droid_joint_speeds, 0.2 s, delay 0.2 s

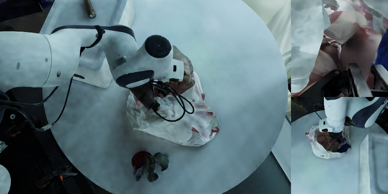R joints 16 43 -20 -95 19 136 -21, 679 -15 59, 0 0 -100, -15 99 0, 20. Camera 486 -264 1014, 15 24 -96, 85 -53 0

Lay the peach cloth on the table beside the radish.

[-0.17, -0.31, 0.10, -0.19, 0.31, -0.01, -0.24, 1.00]
